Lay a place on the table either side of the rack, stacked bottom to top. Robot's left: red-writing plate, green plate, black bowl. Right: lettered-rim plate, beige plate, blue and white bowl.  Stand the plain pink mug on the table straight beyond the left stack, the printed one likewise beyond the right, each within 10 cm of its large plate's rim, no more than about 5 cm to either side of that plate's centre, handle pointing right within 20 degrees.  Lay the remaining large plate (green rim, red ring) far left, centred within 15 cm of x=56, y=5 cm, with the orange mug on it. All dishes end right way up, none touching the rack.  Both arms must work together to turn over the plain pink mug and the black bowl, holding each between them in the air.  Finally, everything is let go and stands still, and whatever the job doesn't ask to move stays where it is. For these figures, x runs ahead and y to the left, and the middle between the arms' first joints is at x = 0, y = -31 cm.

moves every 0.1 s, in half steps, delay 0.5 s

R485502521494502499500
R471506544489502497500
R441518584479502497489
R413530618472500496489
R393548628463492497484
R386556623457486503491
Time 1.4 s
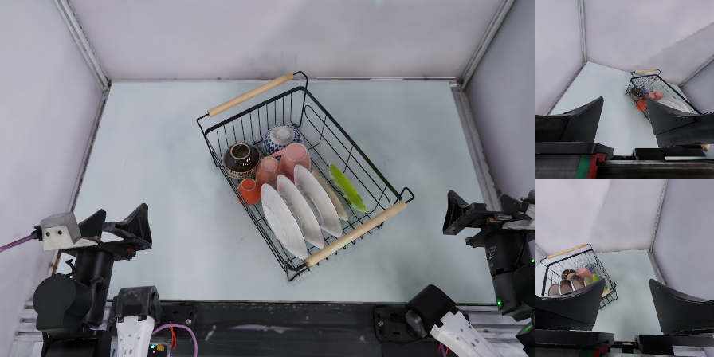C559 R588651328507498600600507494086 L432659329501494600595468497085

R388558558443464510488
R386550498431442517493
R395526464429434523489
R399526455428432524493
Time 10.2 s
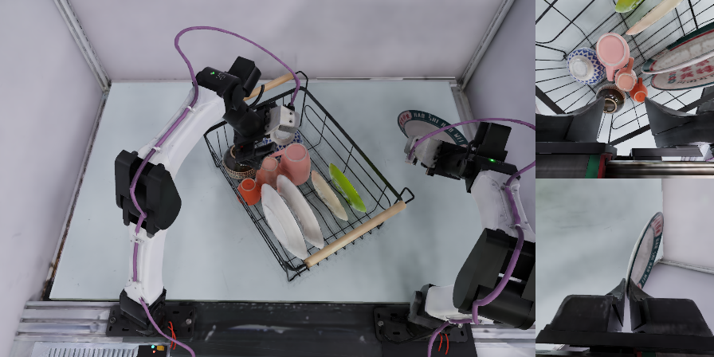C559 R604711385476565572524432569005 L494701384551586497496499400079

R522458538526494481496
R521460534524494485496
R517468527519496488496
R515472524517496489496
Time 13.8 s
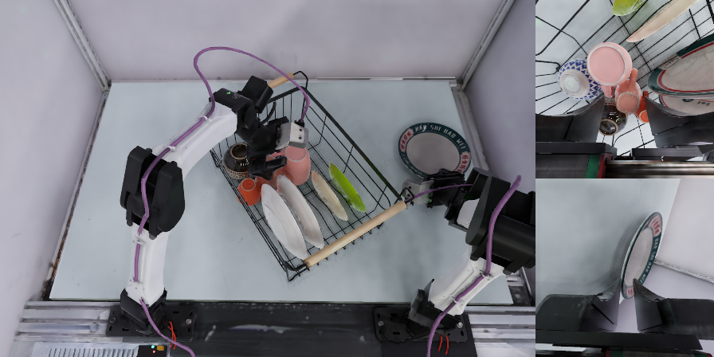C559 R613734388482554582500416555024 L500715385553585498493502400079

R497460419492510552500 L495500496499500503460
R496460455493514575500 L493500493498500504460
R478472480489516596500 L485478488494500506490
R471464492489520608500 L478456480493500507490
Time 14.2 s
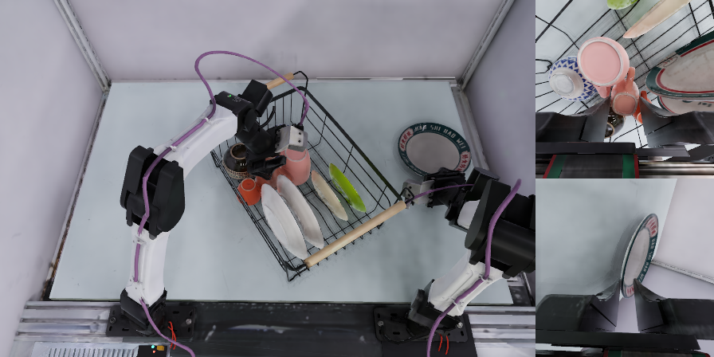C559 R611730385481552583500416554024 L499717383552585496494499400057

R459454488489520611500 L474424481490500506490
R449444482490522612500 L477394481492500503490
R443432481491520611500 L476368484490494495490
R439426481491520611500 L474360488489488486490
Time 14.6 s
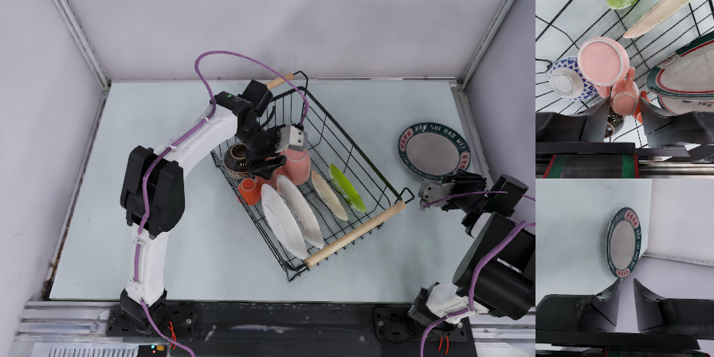C559 R616716380475541588526416547024 L499717383551586496494499400057

R438426480489518611500 L474348504484472467490
R436430476487518612500 L481340514480458449490
R437436471485516615500 L507348519468450437490
R437442471485514615500 L536358520462446432490
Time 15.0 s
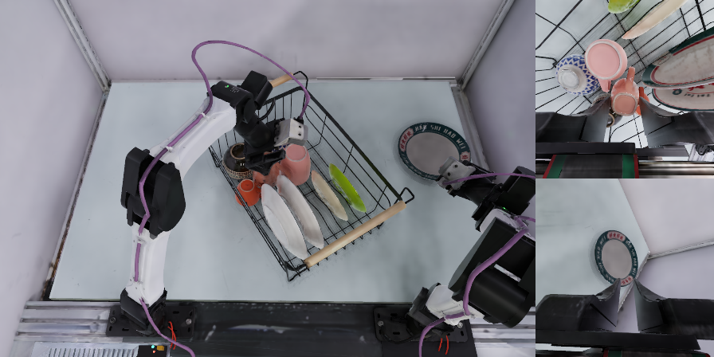C559 R611706380468529590560433543024 L498706382550586495494498400057

R440446471484512618500 L575374510453450428490
R445444473486512617500 L599392504444456429490
R454442475487512616505 L616402501436460431490
R463440478490514617505 L626406502434464432490
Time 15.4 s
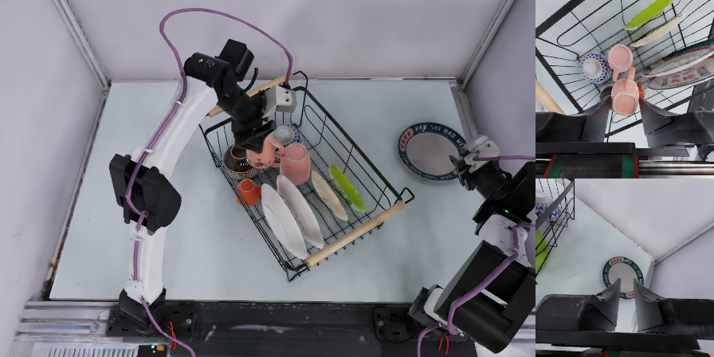C559 R605690378466511593587465536024 L493686388562578504513495401057

R472442482491514618500 L633406490430470437490
R481444484494514619500 L636400479429474438490
R485446488497514620500 L632402474424478441490
R489446490501514619500 L625408474420480444490
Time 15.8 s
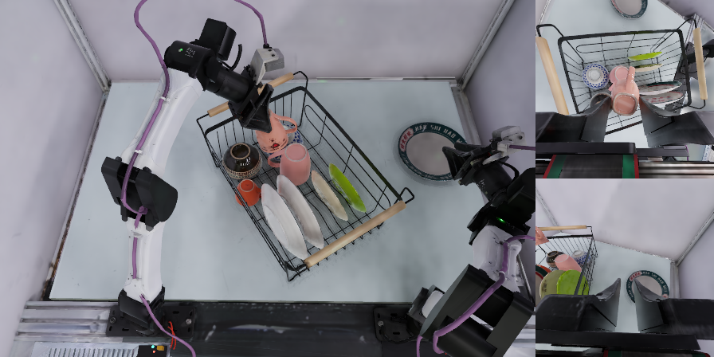C559 R596677374466496594593510534025 L501675391578562508536466413057

R489450493503512616500 L618404478420480446490
R490454495504510613500 L614398483420480446490
R492468498503508592500 L611388485421482445490
R491484501500506575500 L608384487423482444490
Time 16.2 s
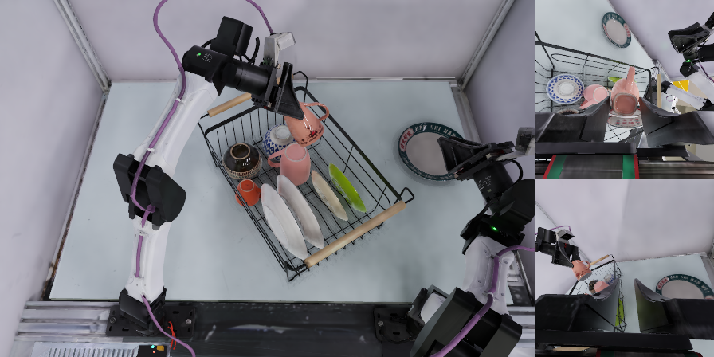C559 R590665370473481594579552533028 L519668390588546507540432439057

R509504506497508552500 L603392488424484446490
R521520511492510536500 L599402488425484448490
R529530513490512525500 L581424490439486458490
R526532512490512518500 L562442490452490468490
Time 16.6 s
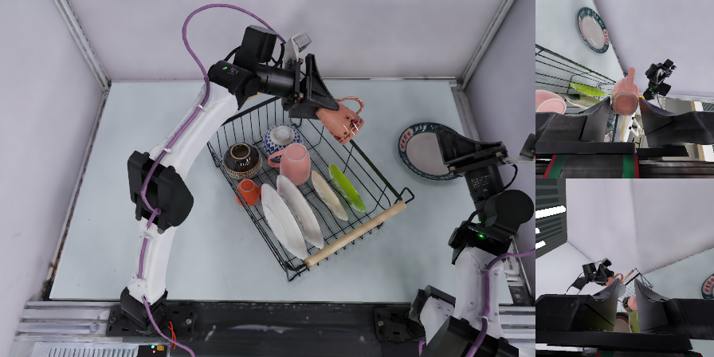C559 R581653367483465592545580539028 L538662387595529505530406485056

R525536513491512515500 L533446496475492475490
R522538512490512514500 L513444502492494479490
R518532510490510511500 L500444504503496482490
R510516505495506508500 L497444502511498484490
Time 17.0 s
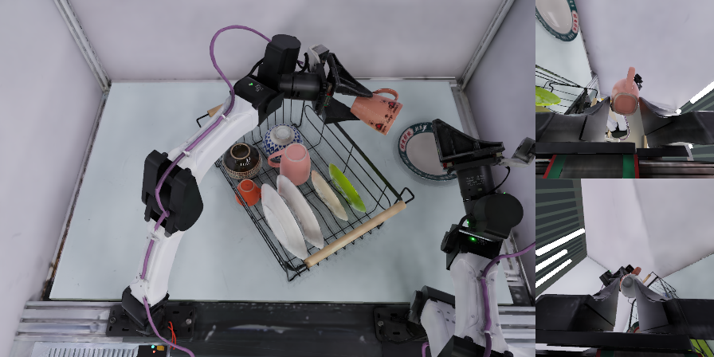C559 R580650366486461591534585541028 L552657385599517504515404522056

R506510506496502505500 L497446502514498484490
R500508504 L496448500514500484490
R498506501 L496450500515500486490
R496502500 L494456499513500487490
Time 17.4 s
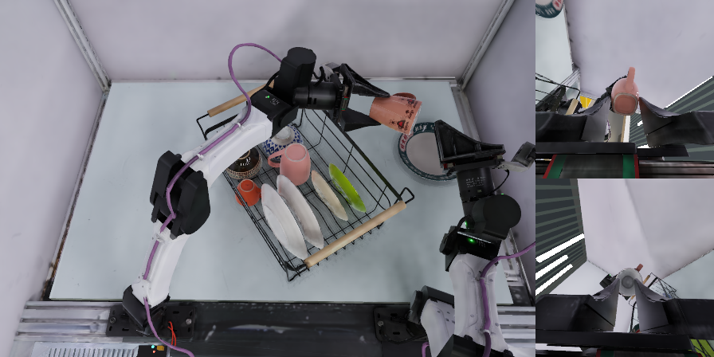C559 R582653367492463593531587537028 L557657383599514504511408538056

R496504500 L494464499511500491490
R497502499 L494470499507500493490
L494476499505500497490
L496480498
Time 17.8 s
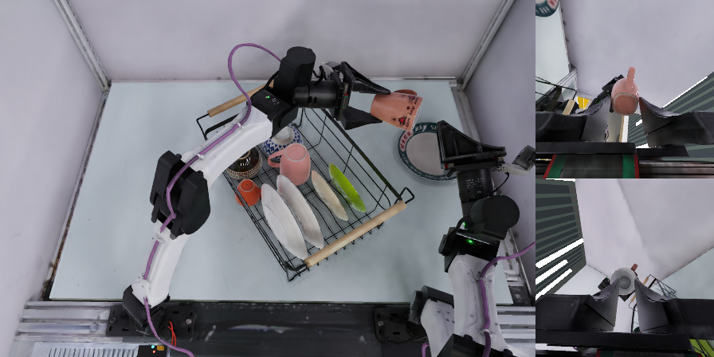C559 R583653368494464593530588536028 L558655384599511505508407537056

L496482498
L496490498
L496498498
L496502498
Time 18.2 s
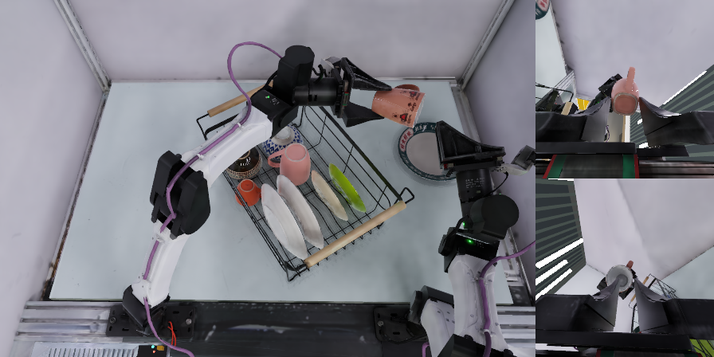C559 R583654368494464593530589536028 L558653384600508505505406534056

L496502498
L497502499
hold
hold
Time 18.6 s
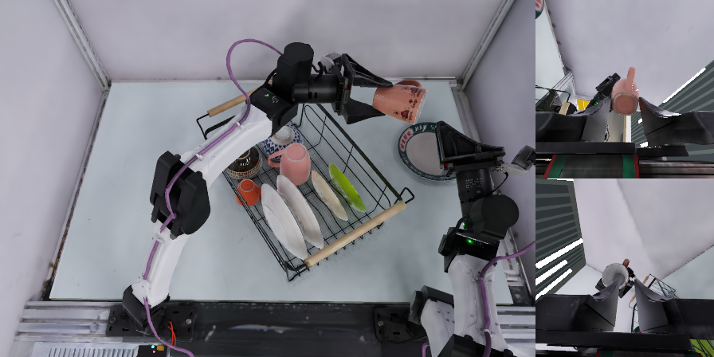C559 R583654368494465593530589536028 L558651384600506506504405532056

hold
L498496497
L498496497
L498496497
R498498523498506501500 L498496497
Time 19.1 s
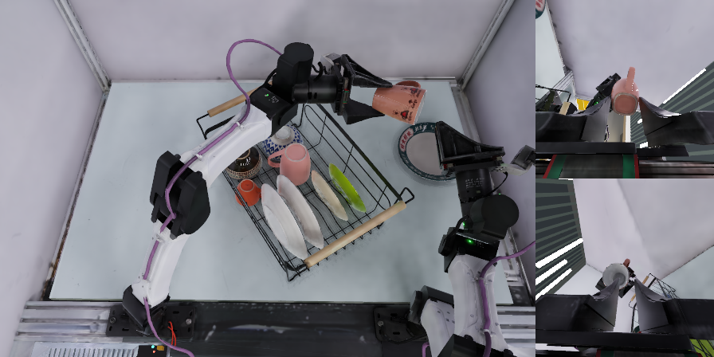C559 R583654368493465593530589536028 L557651384600507506505406533056

R497494544497510502500 L498496497
R485490556497510502500 L499496498
R482482563498512501500
R479474546503512498500
R480472532508510497500
R481468519508508495500 L502504499
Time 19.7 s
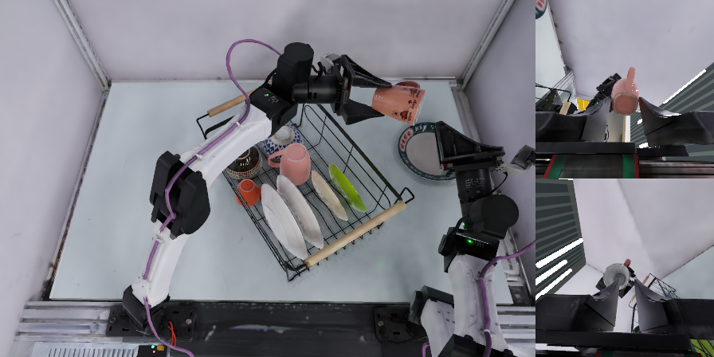C559 R581655371493467594528590534028 L557651384600507506505406533056

R484468512510506496500 L504504495
R494462506511506495500 L502504496
R500464504511506495500 L502504496
R504462502511506495500 L502504496
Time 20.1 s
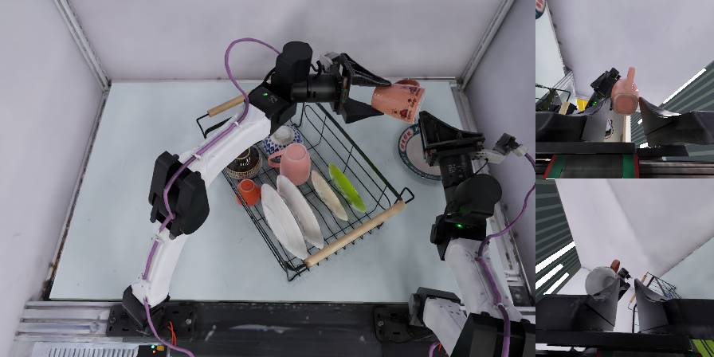C559 R576659378494473596526592528028 L557651384600507506504406533056

R504464502511506495500 L503504498
R503462501511506495500 L503504498
R503462501511504495500 L502504499
R500466500511504495472 L502504499
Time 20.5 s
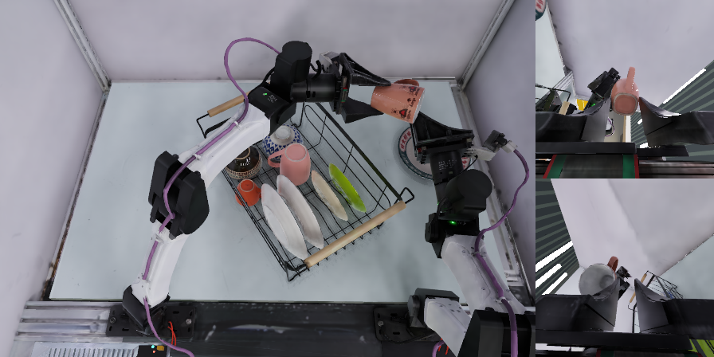C559 R574659379494473596526593528028 L557650384600507506505406533056

R499468498511502498472 L501506502
R498478497509502499482 L501508502
L501508502
L501508502
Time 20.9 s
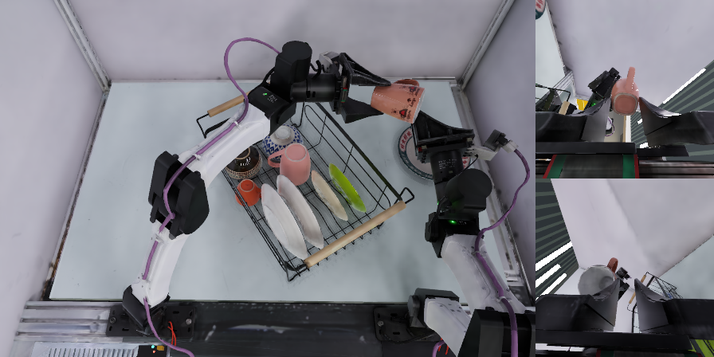C559 R574658380495473596528592527028 L557650384600507506504406532056

L503508501
L501508502
L501508502
L501508502
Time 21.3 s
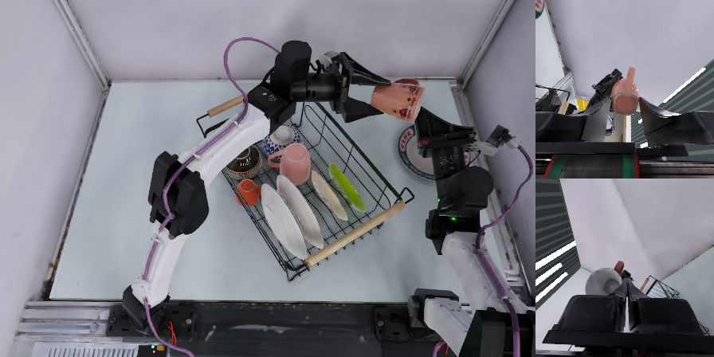C559 R574654380496469595529590531000 L557650384600506506504405532056

L501508502
L501508502
L501506502
L501506502
L501506502
L501506502
L501504502
L501504502
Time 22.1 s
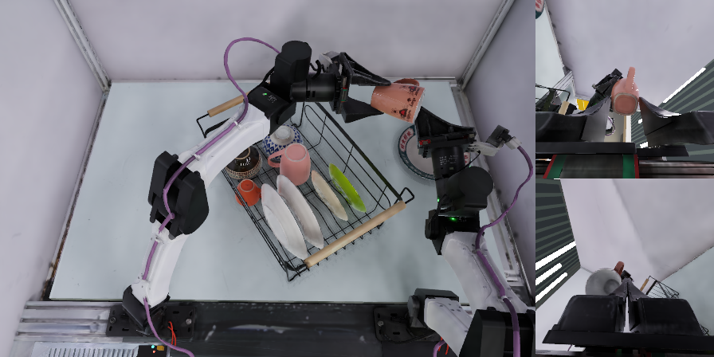C559 R574654380496468595529590531000 L557650384600506506504405532056

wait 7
R511500491497496499500
R522500482497494499500
R536496478498496501534
R545494474500500500534
R529498482498498501529 L501504502
R510502489
R501518502491496501500 L501492502
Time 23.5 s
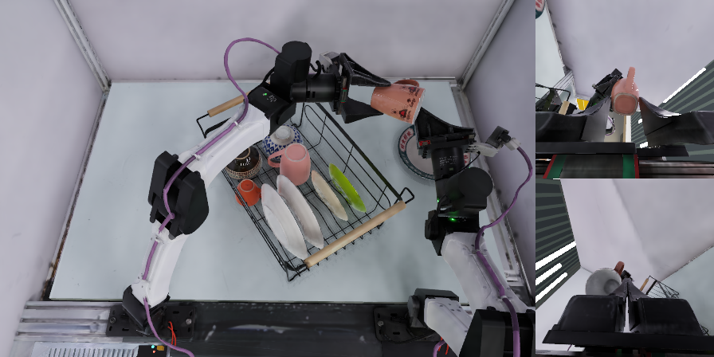C559 R575654379495468595529590532000 L557650384600507505504406533056

R504526507488498500500 L500488500
R507526507488500500500 L500490500
R507526507488500500500 L500490500
R507524507489502502500 L500490500
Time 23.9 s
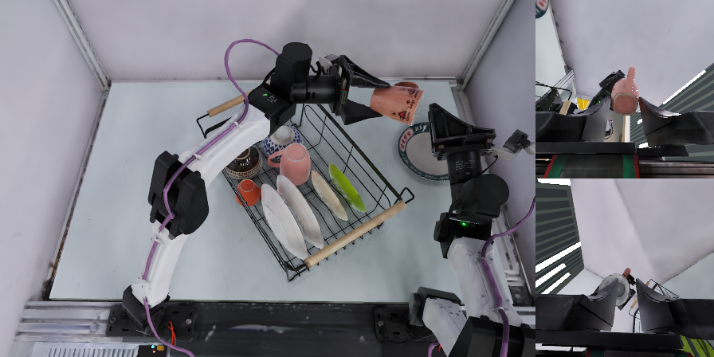C559 R580650375496464593529589536034 L557652384599508506506406534056

R507522507489502502500 L500490500
R504520507491502501500 L500490500
R505514504494502501500 L500490500
R504508502 L500490500
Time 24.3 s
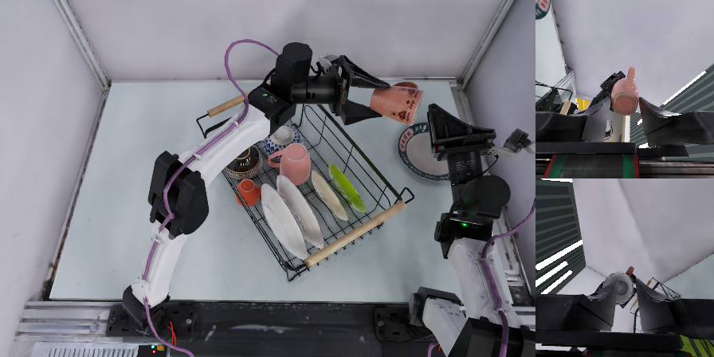C559 R580650375495464593529589536034 L557652384599509506506406534056

R503504501 L500492500
L502492499
L502494499
L502494499
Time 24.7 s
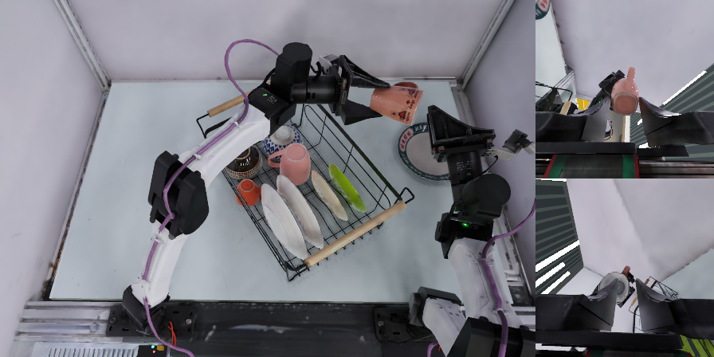C559 R580653376495468595529590532034 L557652384599508506506406534056

L500496500
hold
hold
hold
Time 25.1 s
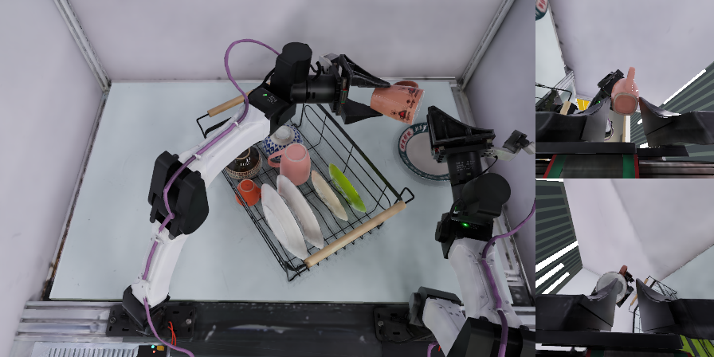C559 R580653376495468595528591532034 L557651384600507506505406533056

hold
R486490508503500498500
R474484519505500497500
R464486522505500497500
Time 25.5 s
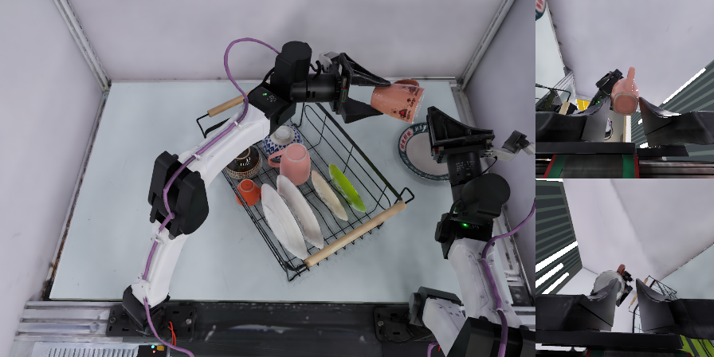C559 R580654376495469595528591531034 L557650384600507506504406532056

R458482524507500496500
R468476517510502496500
R472472512510502496500
R482472509507502496500
R484474505507500496500
R486474504507498496500
R488476503507498496500
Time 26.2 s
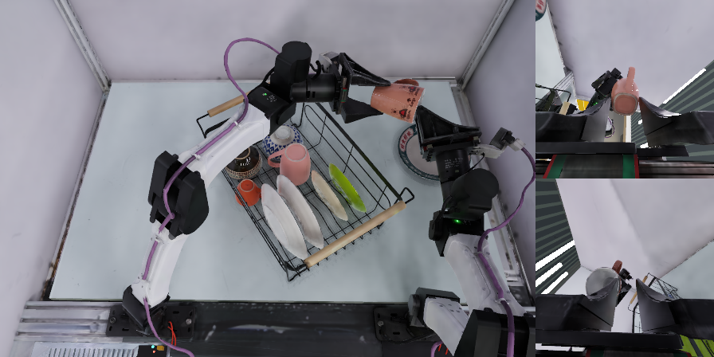C559 R575656380494470595528591530034 L556651384600507507504405532056

R488476503507498496500
R487478501505498497500
R489480502505498497500
R493484500
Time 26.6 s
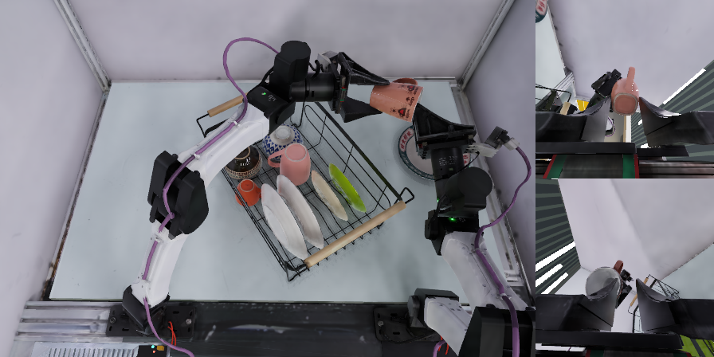C559 R574656380496469595528591531034 L556651385600507507504405532056

R498492501
hold
hold
hold
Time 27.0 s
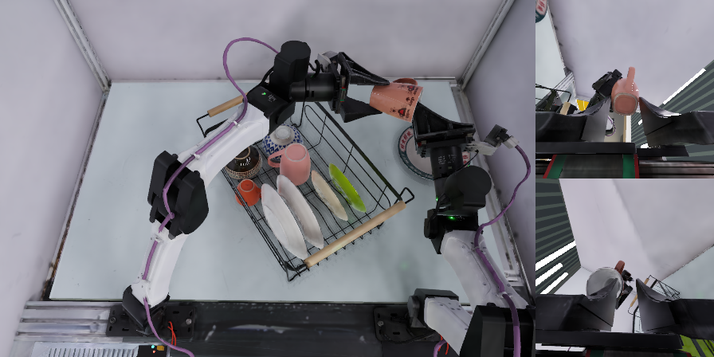C559 R573654381495468595529590532034 L556651385600507507504405532056

R500498500500500500466
R500498500500500500466
R500502500497500499478
R499506498497498499491
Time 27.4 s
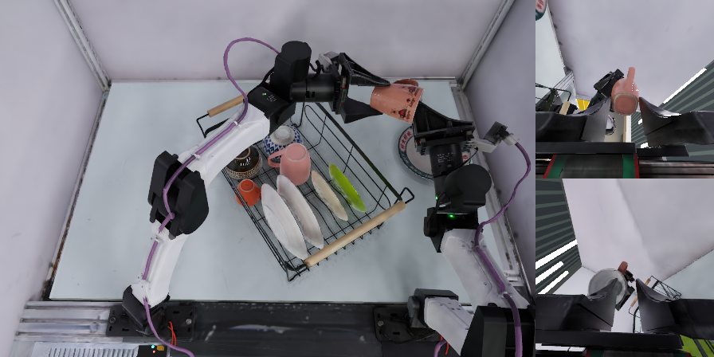C559 R573653381495467594529590533034 L556651384600507506505405532056

R499506498497498499491
R497506499497498499491
R498506501
R500506500
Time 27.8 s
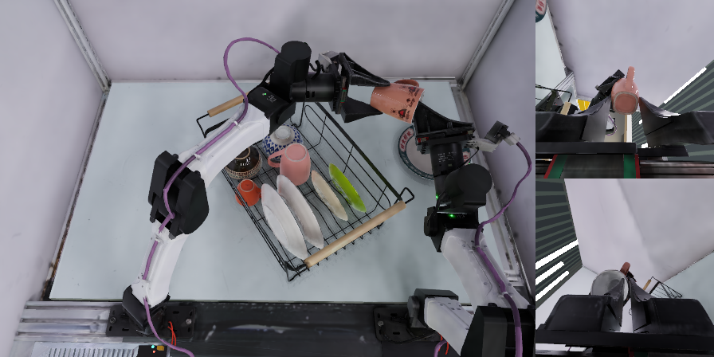C559 R573652381495466594529589534010 L556651384600507506504405531056

R497506499
R497506499
R497504499
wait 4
L500498500502500499520
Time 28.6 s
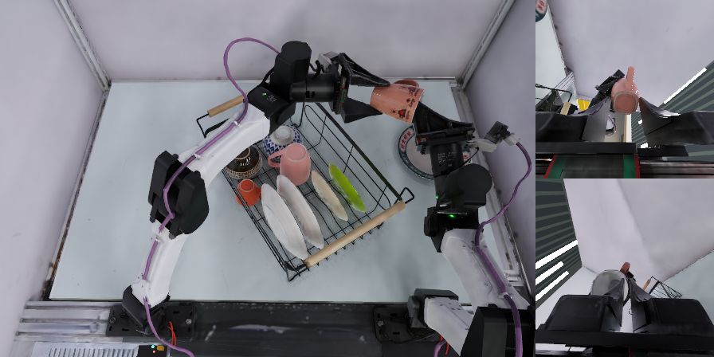C559 R573652381495467594529590533010 L556651384600507506505405532056

L500496500502500499520
L500498500502500499519
R503492498
R505490497506504501492
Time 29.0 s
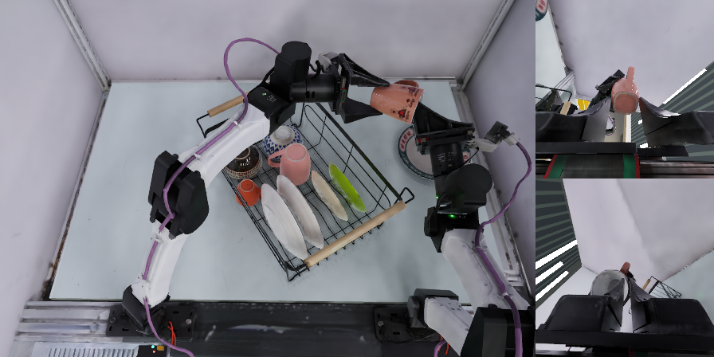C559 R573653381495467594530590533009 L556651384600507506505406533056

R506490499506504501492
R505490497506502501492
R505490497506502501492 L479502508
R503490498506502501492 L460502515506504499500
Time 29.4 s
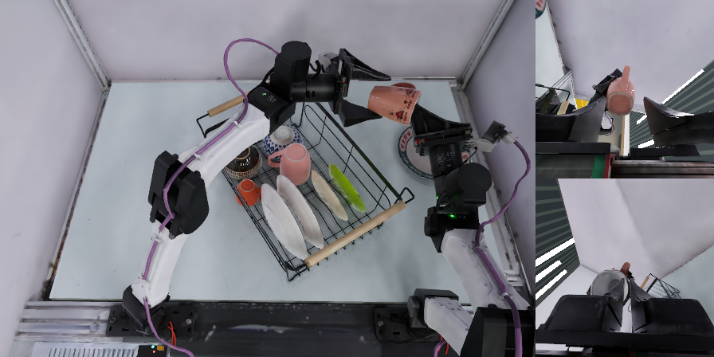C559 R572654381493470595530590531009 L556651384600507506504406534075

R504496500503504501492 L425510523504502502500
R507506503498504501492 L396522527501498506500
R525526522482514494492 L356536519505482523500
R543546539468524490492 L335536499512470535500
R570562567448536481492 L327532471519464542500
R591560585436548474492 L326532459524462546500
R601552598432552467492 L328552461522458550500
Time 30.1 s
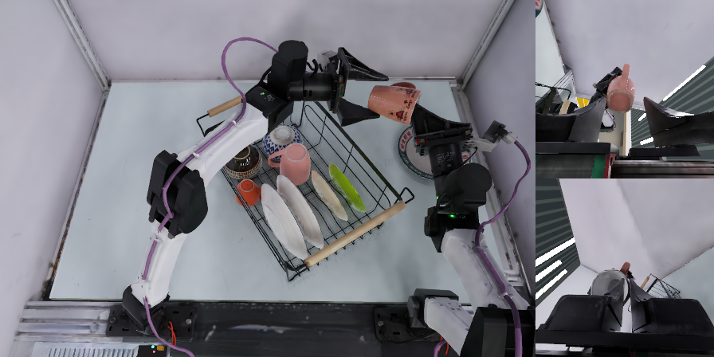C559 R572654381493469595530590532009 L551652386600506504505406533075

R600556600428552464492 L328578470517456553500
R594568602425548462492 L328600473512452556500
R592578598422546461492 L328604470508452559500
R588586592423544459492 L327600464508452559500
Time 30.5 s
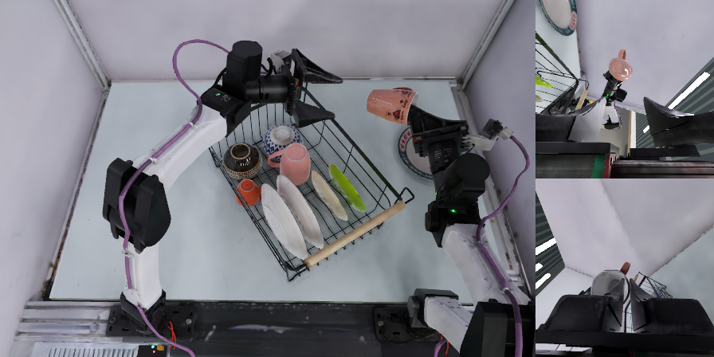C559 R577662389500489599539591510009 L527650383597516520511404524075

R589586586423544456492 L325596458509452556500
R586590578426542452492 L325596453509452556500
R586590574426540449492 L327600452506452555500
R592592565431540446492 L339596457504454552500
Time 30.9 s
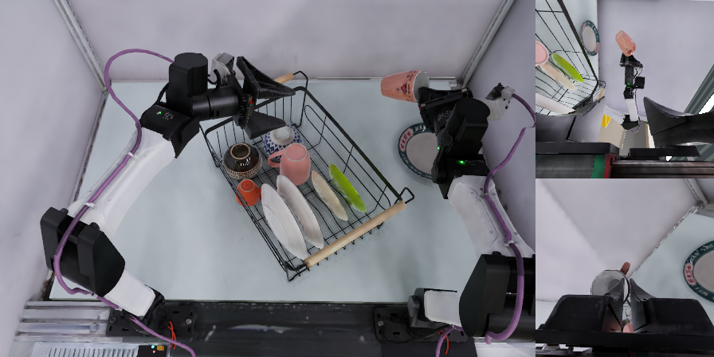C559 R591672410524525594553577465009 L499652376583529547526404512075

R595590559434540442492 L352594458502456548500
R597582546441538443492 L384588469496464540500
R593570536448534443492 L413582477491472531500
R575544519463528455492 L446576489486484523500
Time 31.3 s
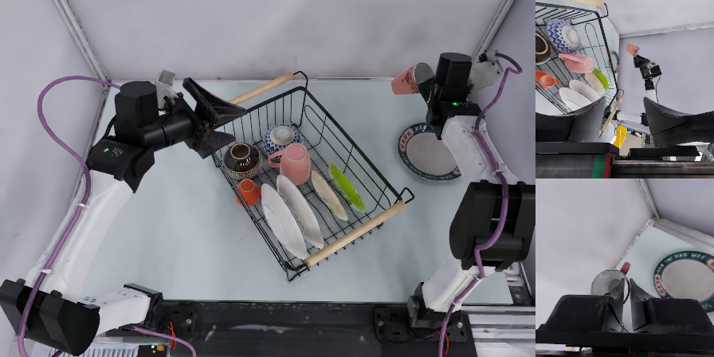C559 R602687428546548574558547433009 L474654369563534570542409507075

R564520508475522464492 L467576497480490517500
R546492490484518475492 L478574499477494512500
R534470483493514481492 L484570501478494509500
R525462480496512486492 L486568500476494508500
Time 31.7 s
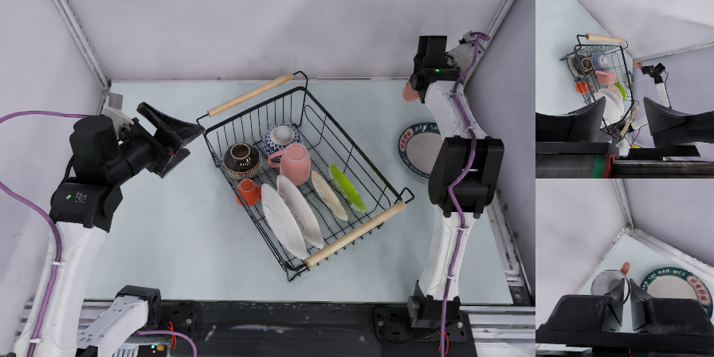C559 R612703440564553555556518419009 L459656364545533583552415505075

R521464480497512488492 L486568500476494508500
R519466481498510489492 L487560498478496507500
R520466483498510489492 L490540499486496504500
R518474484498510489492 L494520499492498503500
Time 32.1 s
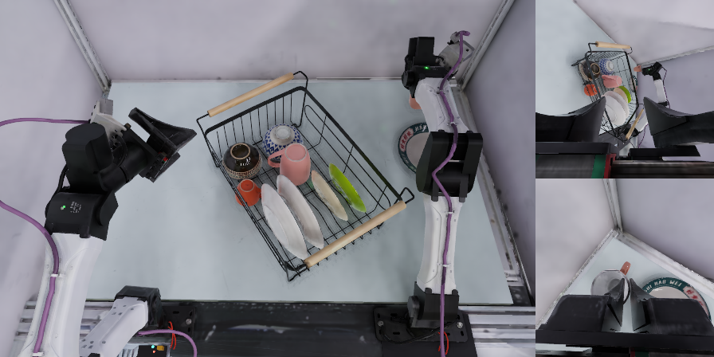C559 R617710444572551548553503416009 L456657363542533584555417505075

R513478487500508493492 L499504498
R507482493501504494492 L500496500
R504488495 L501494502
R501490497 L501492502
